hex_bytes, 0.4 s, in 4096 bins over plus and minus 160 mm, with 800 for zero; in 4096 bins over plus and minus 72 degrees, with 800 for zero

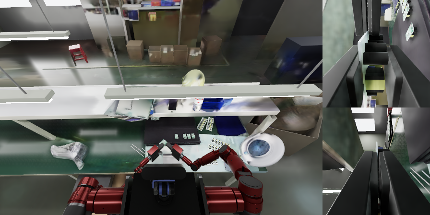R 33 1074 558, -72 0 70, -1 100 0, 1. L -16 1081 555, 71 0 71, 0 100 0, 15. Camera 1258, -2 73 68, 100 2 0

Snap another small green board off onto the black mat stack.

8007E07FD8027FE6E9FFF803804801800800800FFF
